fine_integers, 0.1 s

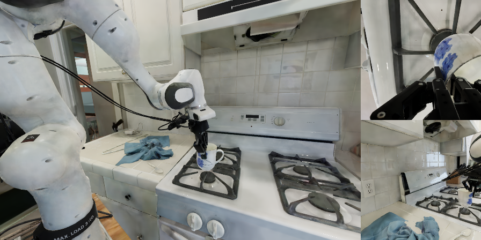R 435 -148 111, 12 -11 -99, 94 33 7, 6. Camera -41 -458 396, 72 66 -22, 67 -74 -4
43459,-14753,11106,17347,24268,-343,556

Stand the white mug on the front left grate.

43775,-15234,11010,17405,24156,-483,26
